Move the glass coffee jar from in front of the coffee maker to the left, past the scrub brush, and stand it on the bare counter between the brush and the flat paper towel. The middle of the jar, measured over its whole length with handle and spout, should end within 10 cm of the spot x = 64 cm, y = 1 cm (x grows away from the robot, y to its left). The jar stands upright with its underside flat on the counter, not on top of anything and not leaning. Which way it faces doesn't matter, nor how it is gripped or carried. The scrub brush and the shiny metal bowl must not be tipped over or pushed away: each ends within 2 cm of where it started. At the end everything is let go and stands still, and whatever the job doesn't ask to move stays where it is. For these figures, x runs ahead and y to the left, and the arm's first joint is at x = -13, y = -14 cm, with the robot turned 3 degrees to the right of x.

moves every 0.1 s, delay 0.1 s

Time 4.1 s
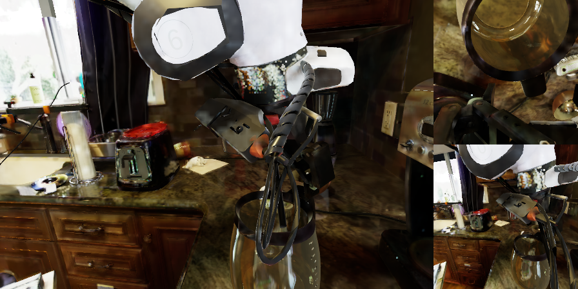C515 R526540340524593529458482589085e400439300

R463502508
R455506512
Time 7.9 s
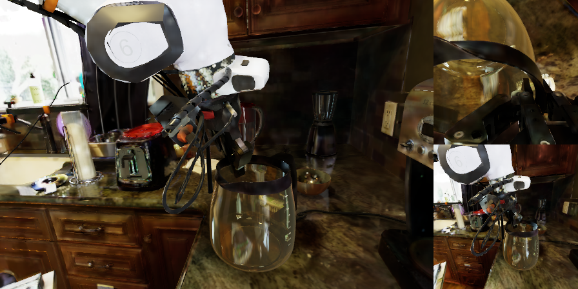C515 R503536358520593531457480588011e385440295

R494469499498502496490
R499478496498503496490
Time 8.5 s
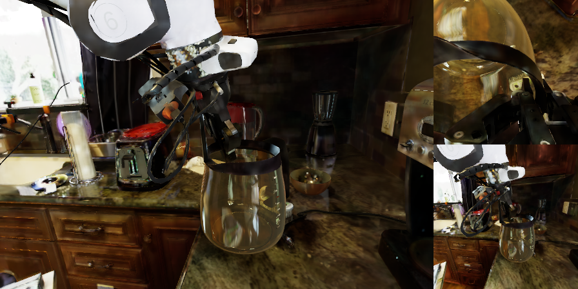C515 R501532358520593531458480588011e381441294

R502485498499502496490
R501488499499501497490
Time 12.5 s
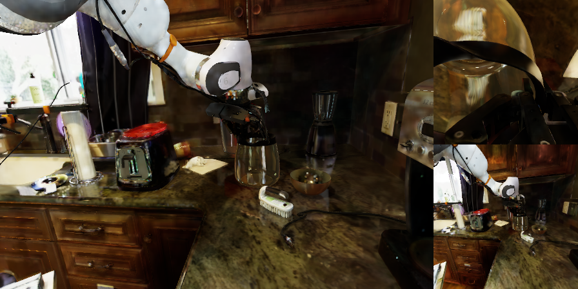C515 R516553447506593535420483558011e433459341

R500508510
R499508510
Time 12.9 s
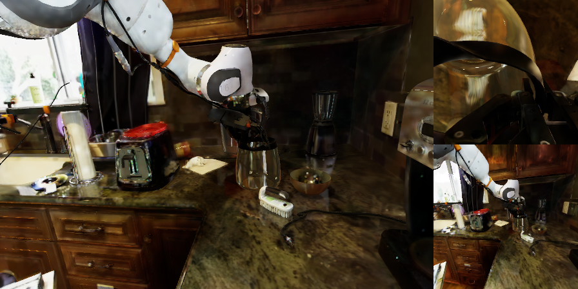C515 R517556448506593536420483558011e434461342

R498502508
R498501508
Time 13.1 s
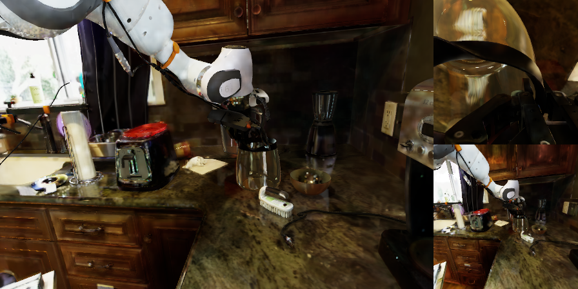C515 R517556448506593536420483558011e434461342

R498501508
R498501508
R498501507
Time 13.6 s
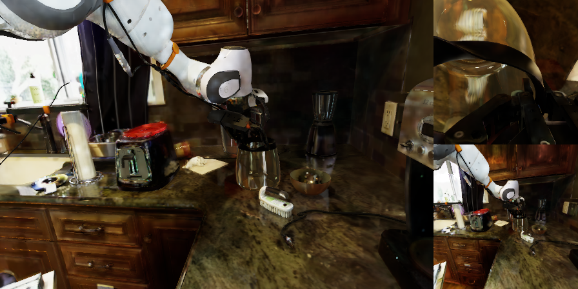C515 R516556449506593536419483556011e434461343

R500501502
hold
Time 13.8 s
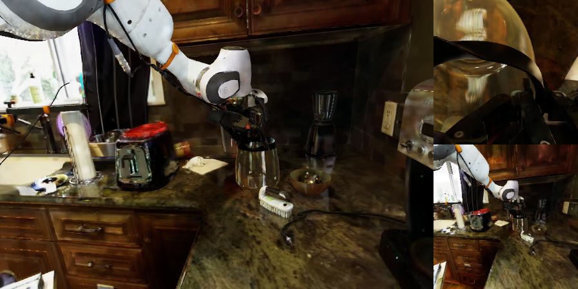C515 R516556450506593537419483556011e434461343

hold
hold
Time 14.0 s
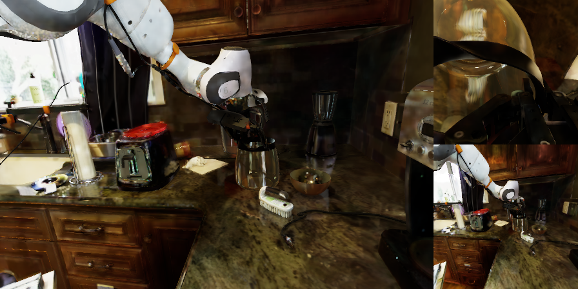C515 R516556450506593537419483556011e434461343

hold
R500500499500501500540
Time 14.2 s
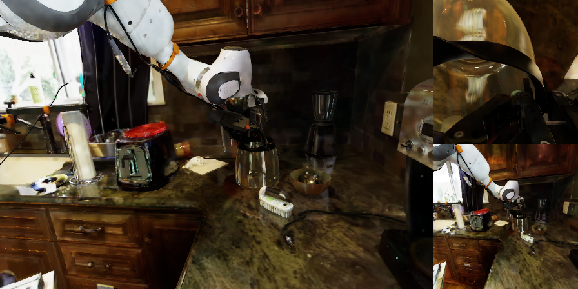C515 R516556450506593537419483556011e434461343

R500500499500501500540
R500499498500501500540
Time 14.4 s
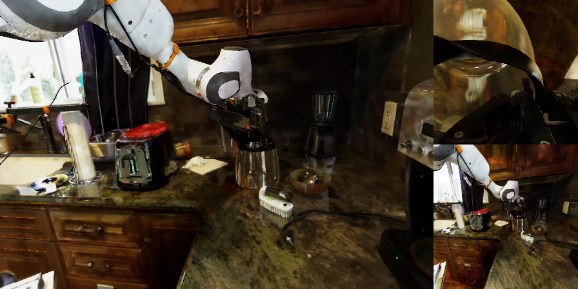C515 R517555450507592538419483556021e434461343

R498499496499500501540
R497495493499500501540
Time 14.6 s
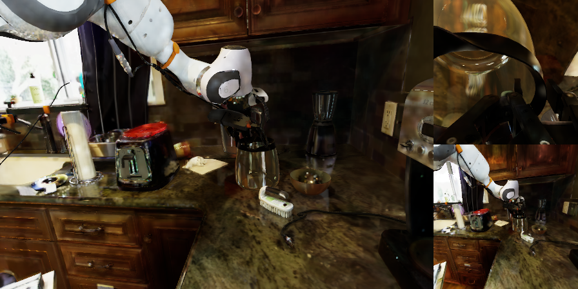C515 R517555451507592538419483556039e434461343

R496490490499500501540
R494475483499500501537
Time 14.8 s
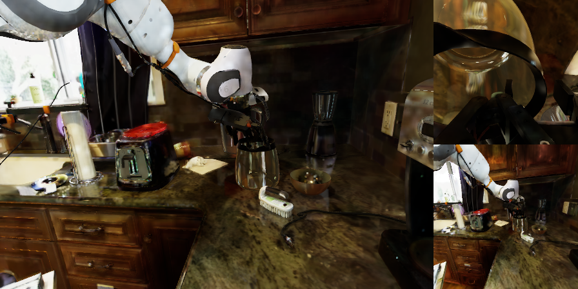C515 R518554451507592539419483556057e434461343

R491462476498500502527
R489452470498500502518
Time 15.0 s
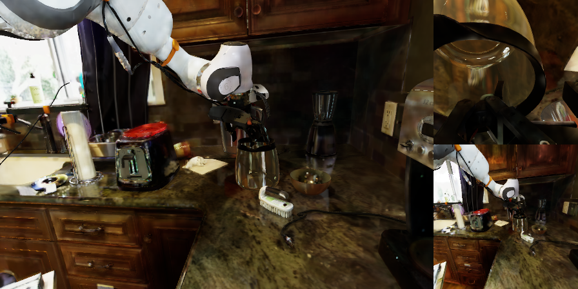C515 R518550450508592539419483556075e433459341

R487447466497500503509
R486457468497500503500
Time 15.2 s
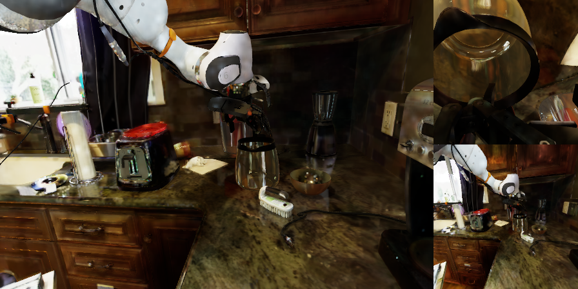C515 R518541448508592539419483556084e430457339

R486470471497500503500
R487488477497500503500
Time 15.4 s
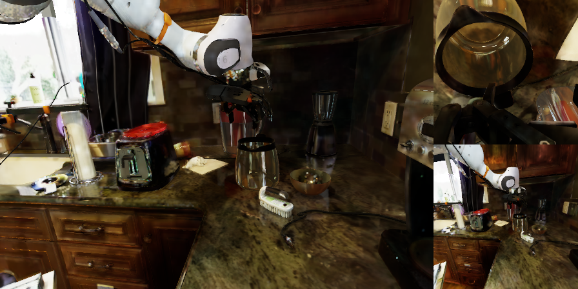C515 R518533445508592539419483556084e428454336

R488501482497500503500
R488508485497500503500
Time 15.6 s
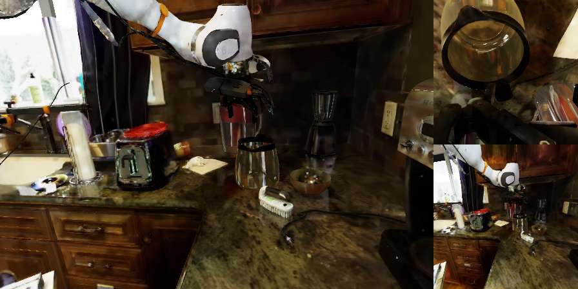C515 R517531444508592539419483556084e427453335

R489510486497500503500
R489508486497500503500
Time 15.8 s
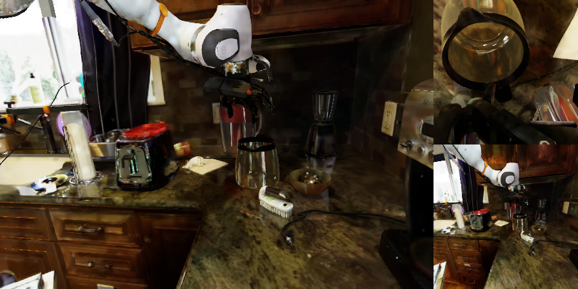C515 R517532443508592539419483556084e427453335

R491505488
R494501491
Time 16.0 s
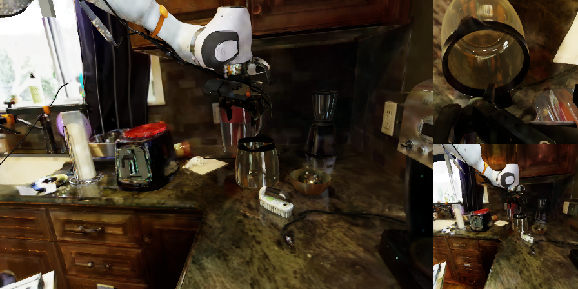C515 R516534442506593537419483556084e427453334

R496498495
R498498498
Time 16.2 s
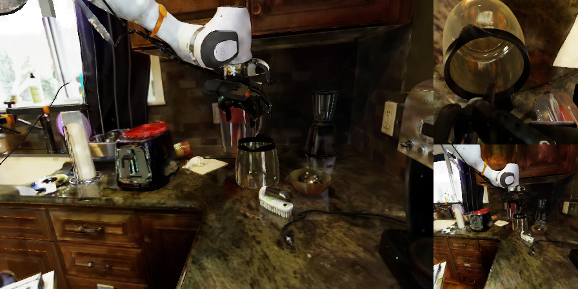C515 R515533440506593537419483557084e426452334

hold
hold
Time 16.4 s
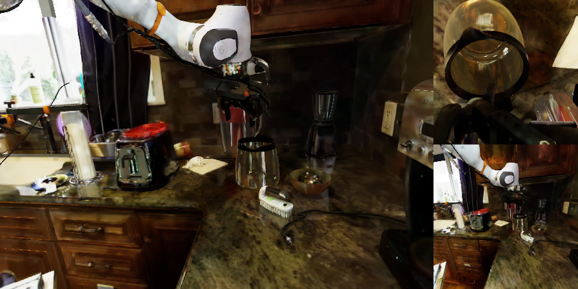C515 R514533440506593537419483557084e426452333

R501501502
R501501502
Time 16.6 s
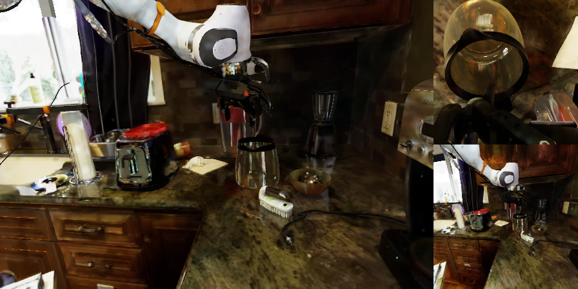C515 R514533440506593537419482557084e426452333

R501501502
R501501502
R502501502
R502501501
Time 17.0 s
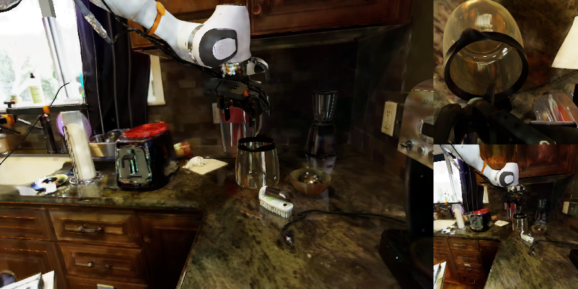C515 R514533440505593537419482556084e426452333

R502501501
R502501502
R501501502
R501501502
R502501502
R502500501
R502500501
R502499501
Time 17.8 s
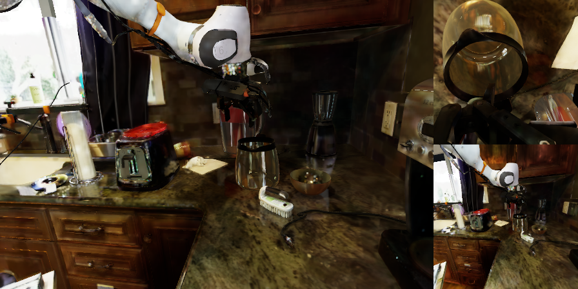C515 R514533440505593537419482556084e426452333

R502499501
R502499501
R502499501
R502499501
R502500501
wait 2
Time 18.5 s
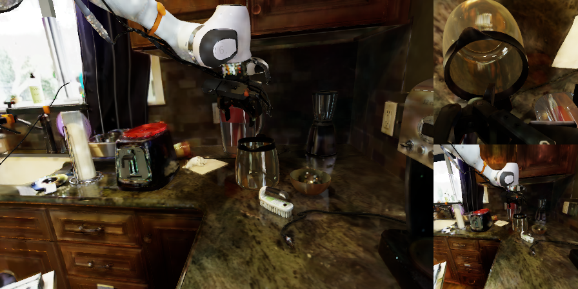C515 R515533440506593537419482556084e426452333

hold
hold
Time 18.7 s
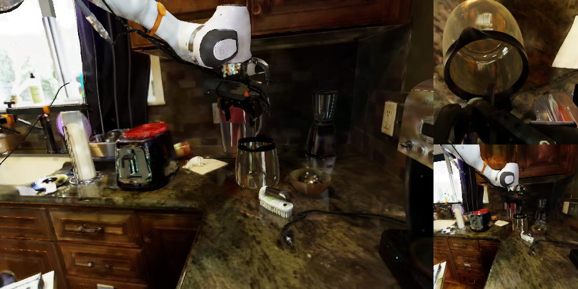C515 R515533440505593537419482556084e426452334

hold
hold
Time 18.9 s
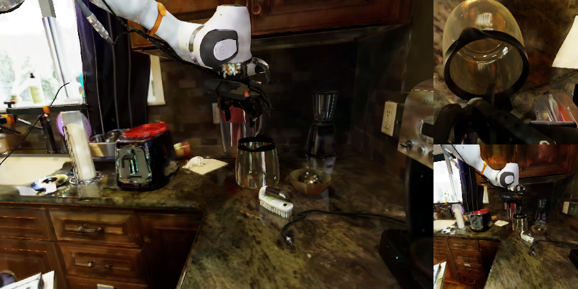C515 R515533440505593537419482556084e426452334

done
